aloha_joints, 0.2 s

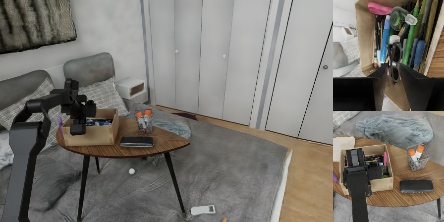R joints 12 136 124 -37 3 87, 608 127 117, 65 10 -75, -73 -20 -66, 21. Camera -234 -383 572, 90 12 -42, 13 -99 -1
[0.217, 2.375, 2.168, -0.641, 0.048, 1.527, 0.24]

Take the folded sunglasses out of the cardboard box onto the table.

[0.212, 2.457, 2.257, -0.646, 0.036, 1.514, 0.24]
